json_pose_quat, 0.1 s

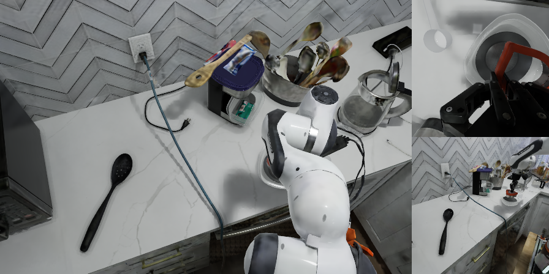R 408 -364 108, 2 -1 -100, 5 100 -1, 13. Camera 68 146 1138, 44 -23 -87, -46 -89 0
{"arm": {"position": [0.408, -0.364, 0.108], "rotation": [0.011, 0.023, 1.000, -0.004], "gripper": 0.013}}

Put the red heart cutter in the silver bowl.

{"arm": {"position": [0.410, -0.378, 0.108], "rotation": [-0.001, 0.022, 1.000, 0.003], "gripper": 0.000}}
